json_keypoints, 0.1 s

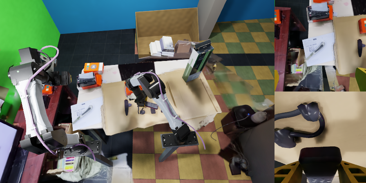R 319 -113 67, -20 -34 -92, 92 -39 -5, 40. L 269 330 511, 48 3 -88, 2 -100 -2, 93. Camera -195 -36 1136, 50 -3 -86, -9 -100 -2
{"right": {"points": [342.9, -72.1, 177.0, 291.9, -101.6, 68.3, 346.7, -125.0, 65.3]}, "left": {"points": [210.8, 326.7, 616.4, 269.8, 273.4, 510.3, 267.5, 386.4, 512.4]}}

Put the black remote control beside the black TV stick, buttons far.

{"right": {"points": [333.7, -41.5, 186.7, 299.0, -81.1, 75.4, 353.7, -88.4, 74.6]}, "left": {"points": [210.7, 326.7, 616.5, 269.8, 273.3, 510.4, 267.4, 386.3, 512.5]}}
